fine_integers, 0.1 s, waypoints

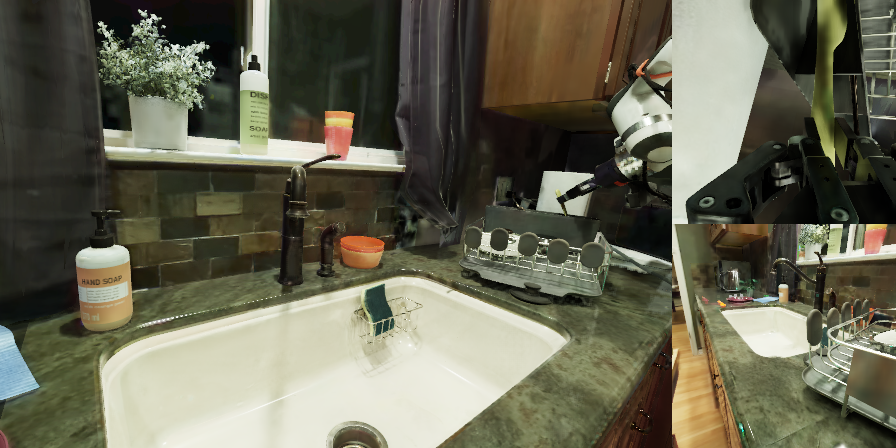R 575 -523 209, 80 -13 -59, 1 98 -20, 19. Camera 129 602 280, 82 -55 -19, -54 -84 7
57454,-52307,20941,-975,22087,-2274,1859

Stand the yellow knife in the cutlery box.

57481,-52798,19536,-907,22071,-2372,7
